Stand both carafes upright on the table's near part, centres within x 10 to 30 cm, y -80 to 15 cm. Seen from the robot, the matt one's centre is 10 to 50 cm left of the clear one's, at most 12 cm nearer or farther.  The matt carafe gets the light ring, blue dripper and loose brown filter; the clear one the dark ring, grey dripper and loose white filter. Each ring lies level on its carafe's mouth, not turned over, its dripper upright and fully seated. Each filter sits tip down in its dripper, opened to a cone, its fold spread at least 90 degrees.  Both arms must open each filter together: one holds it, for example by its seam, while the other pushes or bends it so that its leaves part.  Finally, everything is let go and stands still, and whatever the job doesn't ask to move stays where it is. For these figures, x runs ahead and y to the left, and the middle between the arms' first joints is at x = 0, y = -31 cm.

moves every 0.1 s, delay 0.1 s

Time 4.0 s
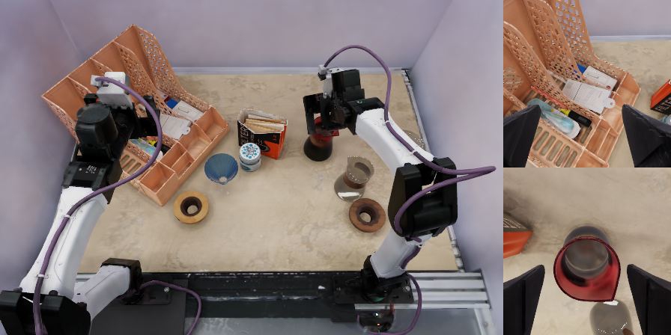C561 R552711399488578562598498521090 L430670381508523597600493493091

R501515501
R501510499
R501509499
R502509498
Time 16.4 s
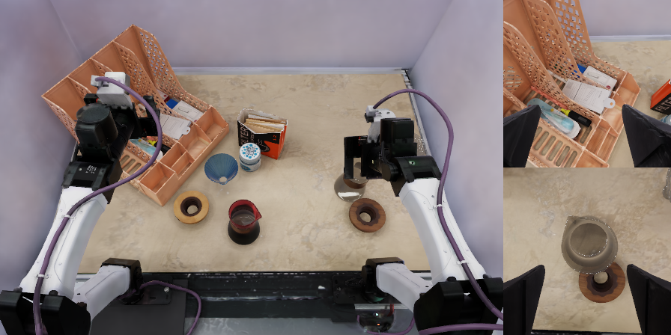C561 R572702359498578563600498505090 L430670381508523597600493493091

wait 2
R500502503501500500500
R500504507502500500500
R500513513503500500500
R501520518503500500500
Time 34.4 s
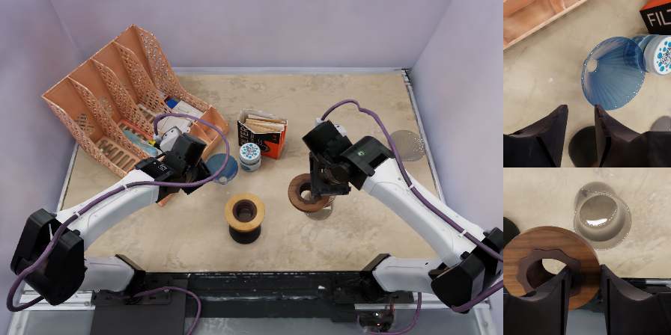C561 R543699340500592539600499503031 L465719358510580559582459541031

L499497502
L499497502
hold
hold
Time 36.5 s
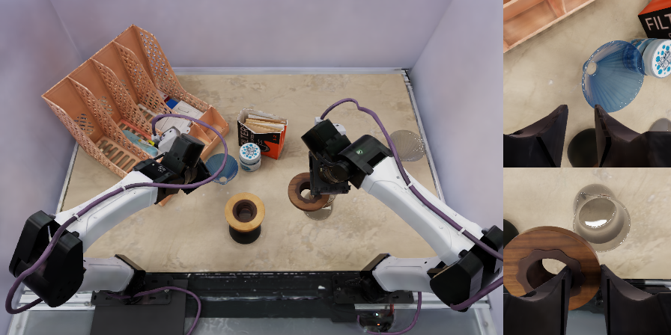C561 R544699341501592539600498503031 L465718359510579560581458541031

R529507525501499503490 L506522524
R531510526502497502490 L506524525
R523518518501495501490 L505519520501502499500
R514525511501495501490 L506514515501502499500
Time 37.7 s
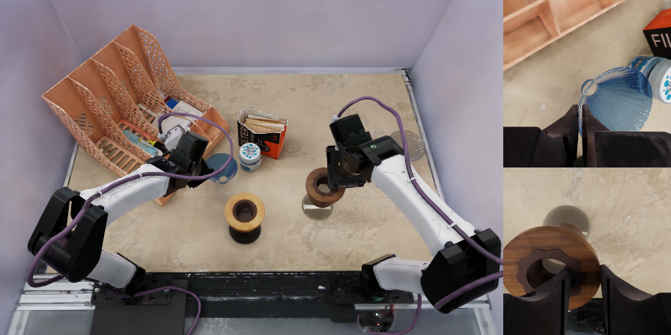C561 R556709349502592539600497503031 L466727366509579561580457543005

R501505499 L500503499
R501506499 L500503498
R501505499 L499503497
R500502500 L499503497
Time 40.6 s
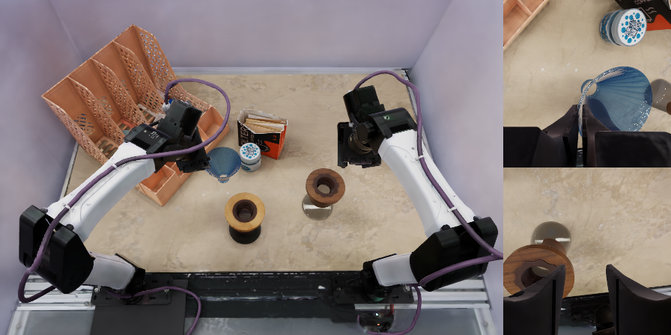C561 R567699359515592537599487492044 L469697359525584548592463517005

R565512567507513476486 L533439456505541491496
R564510569509512475486 L539454447504544490496
R558507564509511477489 L542472449505544489496
R552507557509510479500 L541481455508541488496
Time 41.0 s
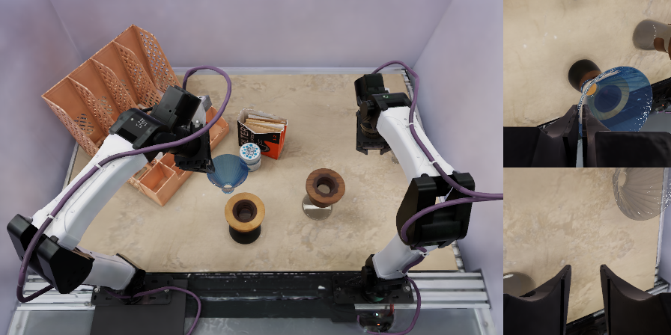C561 R585708375538587531592467480031 L475685346541586530591462484005

R540509545508509482500 L534485472510531488496
R531512536508508485500 L527488482511523488496
R519510523506505489500 L520485494511513488496
R512506514505503492500 L517480503511507487496
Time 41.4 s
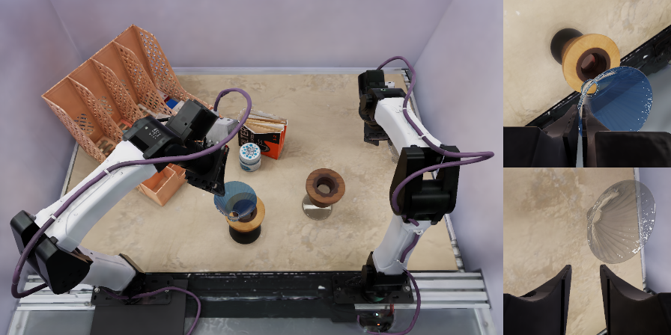C561 R596716386552581528585455474031 L481688334548587513582461458005

R508498509505503494500 L517475507511504486496
R507496506504502495500 L518474508511503486496
R506497503503502495500 L518474509511502486496
R506497502502502496500 L518474509511501486496
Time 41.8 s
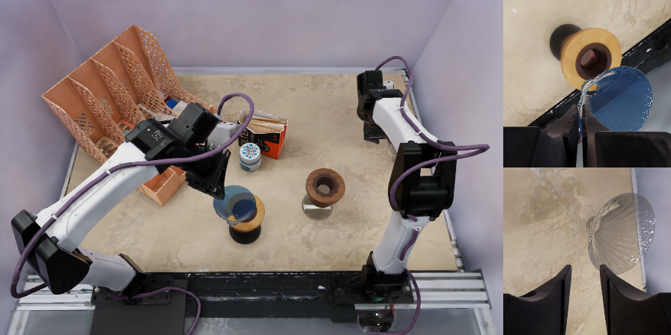C561 R597717388554579530584453472031 L481688333548587512580461455005

R506498502502502496500 L517475509510501487496
R505498502502502496500 L516480510509501489496
R505498501502502496500 L514487511506500492496
R503499500501502497500 L512493511504499494496
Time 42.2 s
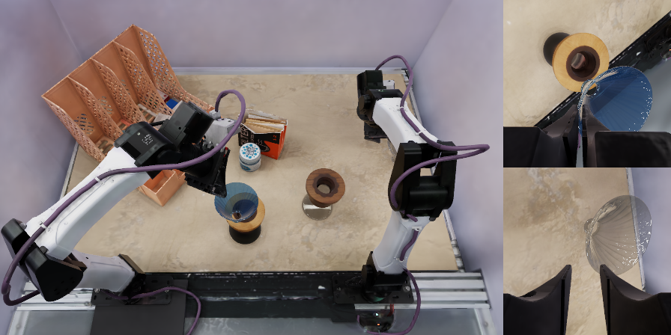C561 R598716389555577530583452471031 L482684333555582515576458451005

L509495509503499496496
R500502499 L506497507502499498496
R499502499 L503499504
R498503499 L501501502
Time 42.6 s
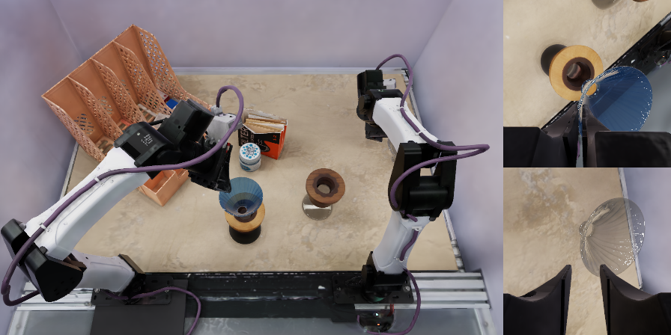C561 R599716389558576531581450470031 L485682335559579518574456450005

R498502499
R498502499
hold
hold
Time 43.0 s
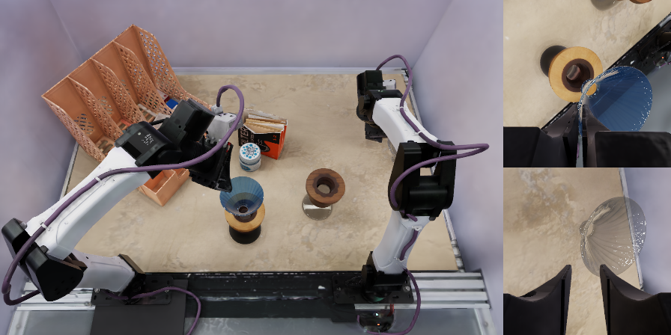C561 R599716389558576530581450469031 L485682335559579518575456450005

hold
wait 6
R501502503501499501500 L501502503501499500496
R503505505 L504506506502499501496
R507511509502499501500 L507514508503500501496
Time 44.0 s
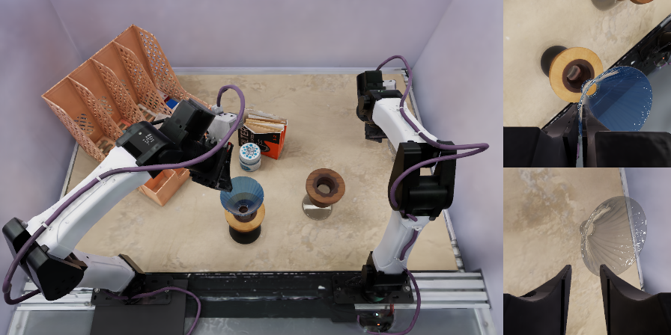C561 R599716389558576530581450469031 L485683335559579519575456450005

R510517513 L510522510503500501496
R514521513 L508530508
R516523513 L504537505
R512517510501498501500 L501537502499499502496
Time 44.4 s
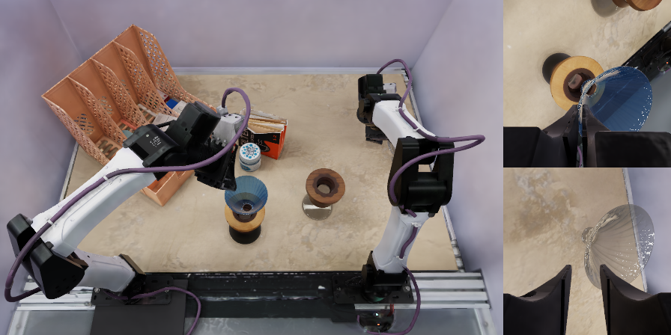C561 R602722391559576529581450468031 L488686337559578521575458449005

R509512508500498501500 L500532501
R504505507501497501500 L499524500500500501496
R502501507501497502500 L498520499499500501496
R501499506501498502500 L498513499
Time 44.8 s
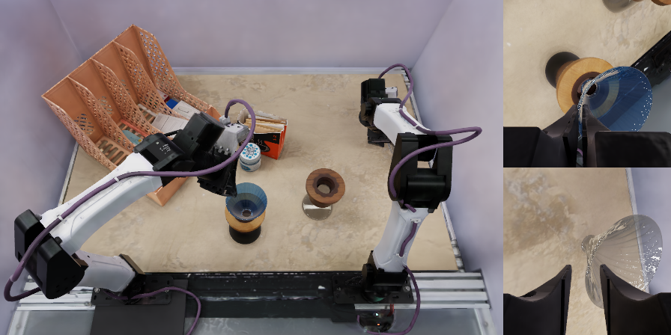C561 R604726391559576528580449469031 L488695337557580520576459450005

R501499505 L498511498
R501499505501498502469 L498510498
R501498505501498502469 L497510498
R501497505501498501481 L497510498
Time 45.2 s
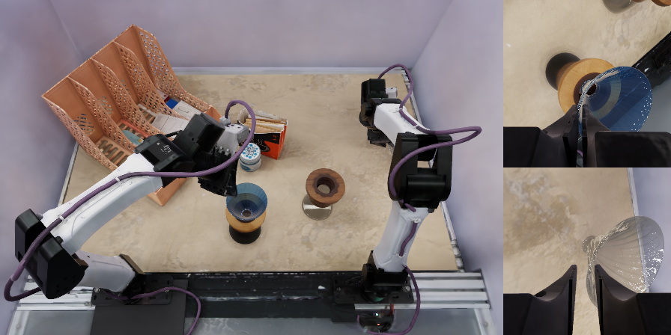C561 R604727392558576529581450469012 L488695338557580520576459449005

R500497504 L497510497
R500497504 L497508498
R500497504 L498504498
R500497504 L497504498500500501515
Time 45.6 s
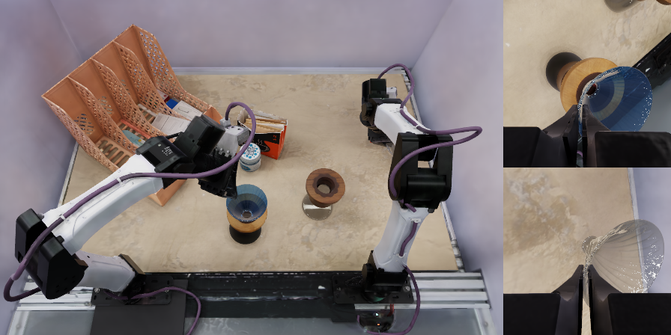C561 R605727392558576529581449471004 L488696337557580520576458450005

R500498503 L497504498500500501515
R499498503 L497504498499500501514
R499498503
R499498503 L500498501
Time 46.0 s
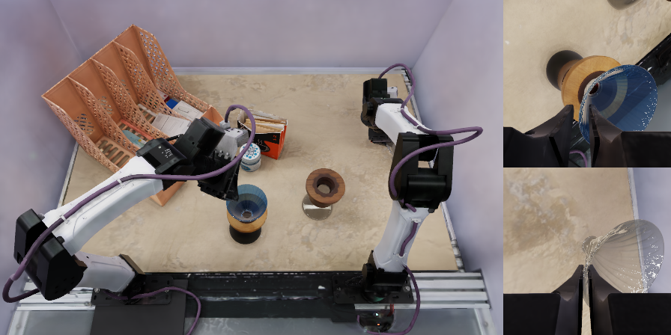C561 R605727392557577529582450471004 L487698337556580519576459450019

R499498502 L500498500
R499498502 L500498500
R499498502 L500498500
R499498501 L500498500
R499498501 L500498500
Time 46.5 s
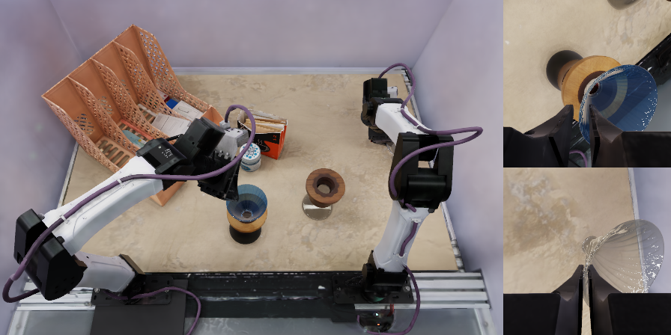C561 R605727392557577530582451471004 L487698337556580519576459450019

L500498500
L500498500
L500498500
L500498500
L500498500
L500498500
hold
L500498500
L501498500
L501498500
L501498501
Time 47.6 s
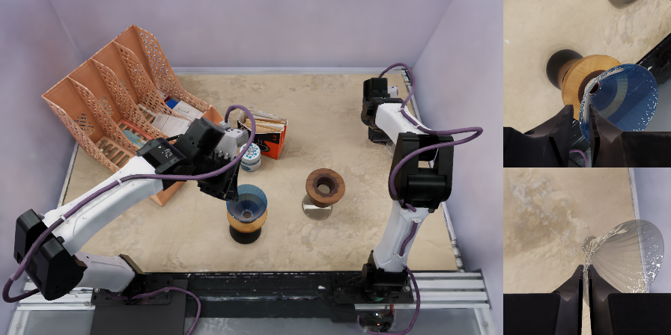C561 R605727393557577530582451470004 L487698337556581519576459450019

hold
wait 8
R501493500 L497496499
R501487500 L494492498
R496470495500499500497 L487482495
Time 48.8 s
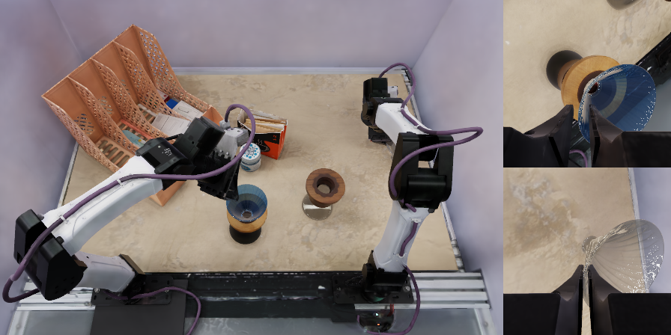C561 R605726393557577530582451470004 L487697337556580519576459450019

R490457490500497500497 L480472492
R474444476499493500497 L479465499506502495500
R460433466500489500497 L482464506512505490500
R447437457499485500497 L486469517520509485500
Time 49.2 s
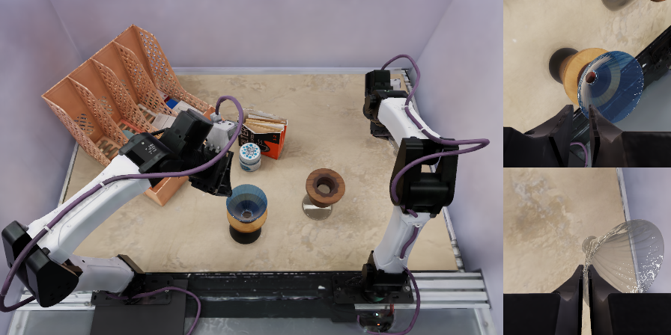C561 R602716391556576532583452471004 L483688337559577522574458448019

R442447452498484499497 L490473526527512482500
R442461446495484499497 L493477532532515480500
R444472441493485498497 L495481534534516480500
R445476438491486497497 L496478535536517480500
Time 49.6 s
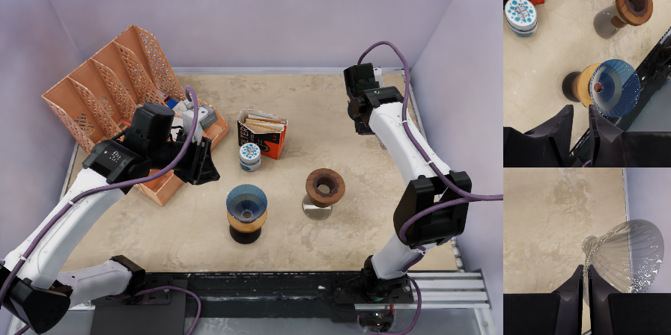C561 R581695381547574547587454484004 L477679344573559535563461433019

R446476437492486496497 L496475536538518480500
R448472438493487496497 L495473534540518481482
R449467441495487496497 L494472533542518481482
R457468444496489495497 L493476529538516483489
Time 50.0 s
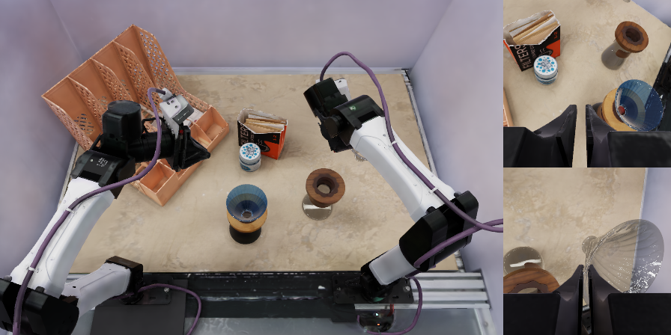C561 R559686366537576553589454504004 L473673356585532541550475417006

R466473444495491493497 L493480525534514485500
R470491450495492493497 L495491519522510489500
R469506456496493493497 L496503514511506492500
R477518469496495493497 L498508508503504495500
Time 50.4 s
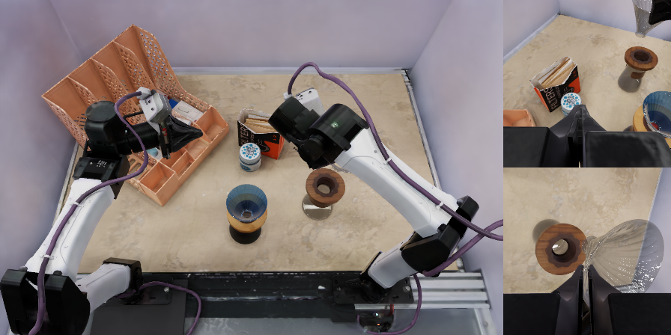C561 R542677351527576559588456517004 L470667364592508539539496408000

R485520479497498493497 L499509504500502497500
R499517490498501493497 L500510502498501498500
R507514495497502492497 L500512501496500498500
R510513497497501491497 L499515502494500499500
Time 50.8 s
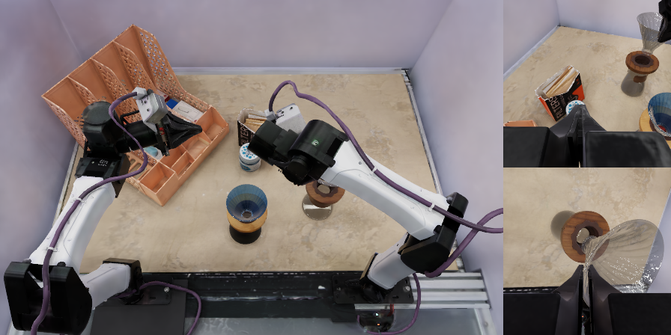C561 R534679345523577560588457521004 L470665365593503536536501407000

R510511497497501491497 L499516502494499499500
R509511497497500491497 L499515502494499499500
R510511497497500490497 L499510502496499499500
R509510498497500491497 L499504502
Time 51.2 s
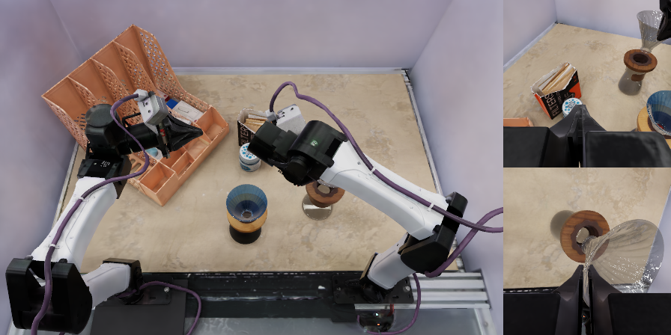C561 R535680345524577559588456520004 L470668365593504536536496407000

R506507498498500493497 L499499502
R504503499499500497497
R502500499
hold
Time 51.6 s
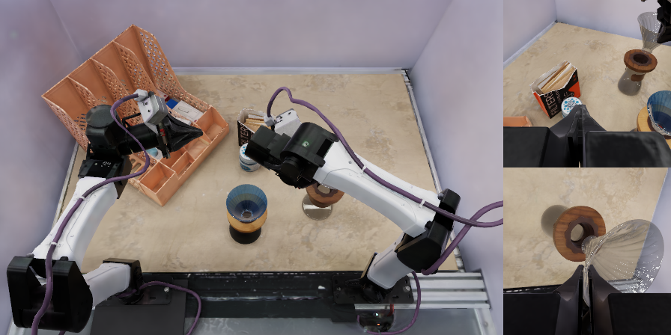C561 R537682344530576557585451521004 L470669365593503536537495407000

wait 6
R500503502499500500497
R500507504498500501497
R500515508497500501497
R497523511495499502497
R494527512497499504497
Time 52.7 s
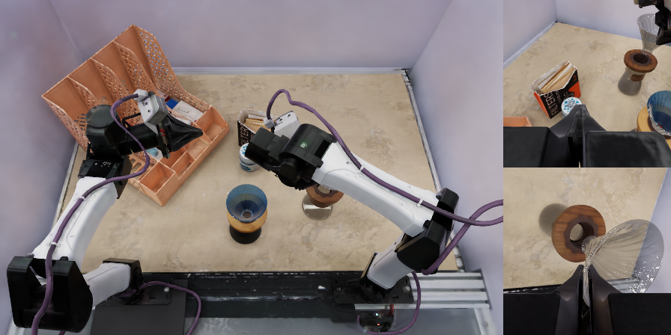C561 R538685345531576557583449522004 L469669365593503536537495407000

R489529511498498506497
R488529507498498506497
R489525504498498506497
R492518502498499506497
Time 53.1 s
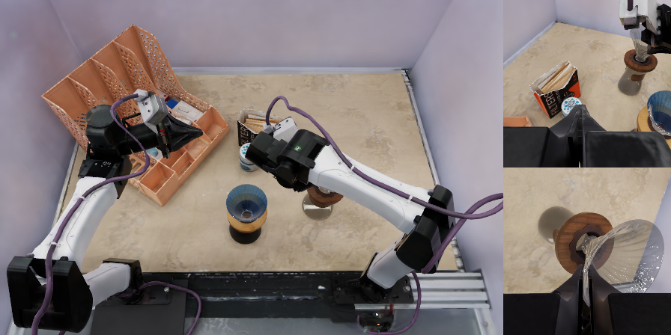C561 R538693347533577555582448523004 L469669365593503536537495407000

R495513501498499505497
R495507501498499505497
R495503501498499505497
R495501500498499505497
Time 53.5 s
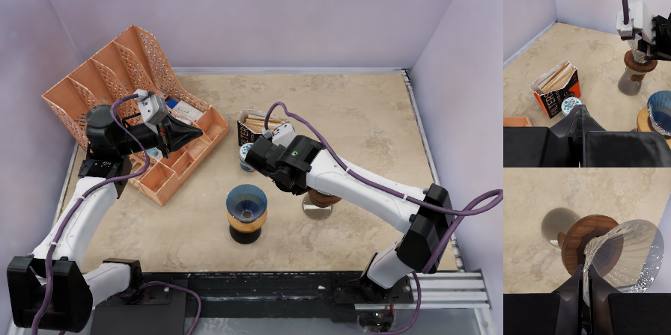C561 R538697347533577555582448523004 L469669365593503536537495407000

R495501500498499505497
R496501500498499505516
R496501500498499505516
R496501500498500505514
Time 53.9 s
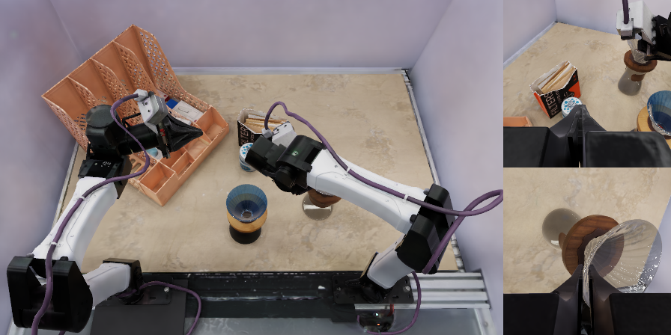C561 R538697347532577555583449523011 L469669365593503536537495407000

R496503499498500504500
R496504499
R497504499
R499503499
